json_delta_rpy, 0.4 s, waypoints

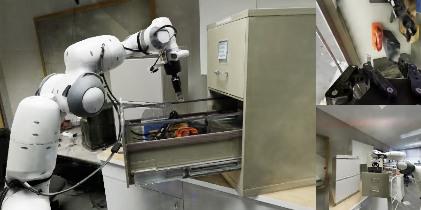R 632 -141 438, 10 -18 -98, 88 47 0, 56. Camera -198 -579 634, 80 55 -23, 55 -83 -6

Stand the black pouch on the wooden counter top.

{"arm": {"position": {"x": 88.8, "y": -23.0, "z": -111.0}, "rotation": {"roll": -6.5, "pitch": -3.4, "yaw": 10.7}, "grip": 0.70}}
